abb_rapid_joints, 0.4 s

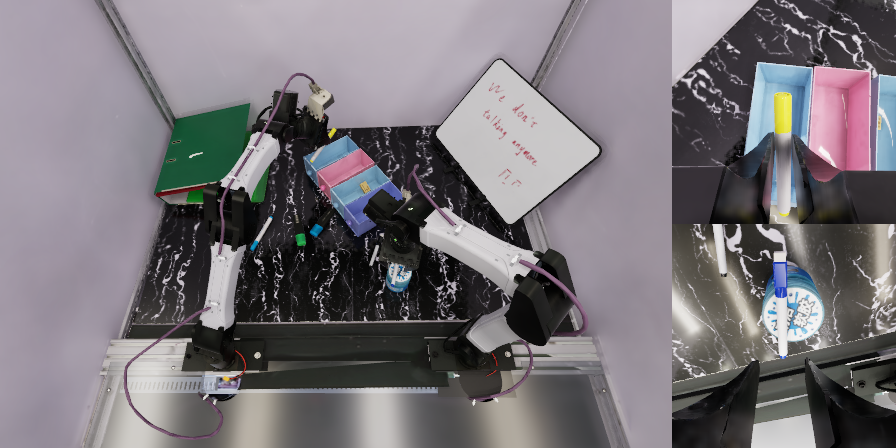R joints 45 83 70 -69 12 60, 187 -130 135, 25 -6 -97, -27 -96 -1, 35. L joints -17 141 135 -30 29 17, 592 51 159, 55 -67 -51, -76 -65 3, 12. Camera -193 -18 955, 52 4 -85, 0 -100 -4
T_ROB_R: MoveAbsJ [45.1,83.5,69.9,-68.8,12.4,59.8], vmax, fine, tool0;
T_ROB_R: g_MoveTo 35.5;
T_ROB_L: MoveAbsJ [-16.9,140.9,135.0,-29.7,28.6,16.9], vmax, fine, tool0;
T_ROB_L: g_MoveTo 11.9;

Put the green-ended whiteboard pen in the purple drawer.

T_ROB_R: MoveAbsJ [45.1,84.0,69.6,-68.4,12.6,59.8], vmax, fine, tool0;
T_ROB_R: g_MoveTo 35.7;
T_ROB_L: MoveAbsJ [-16.8,140.6,134.1,-27.2,26.9,16.0], vmax, fine, tool0;
T_ROB_L: g_MoveTo 0.0;
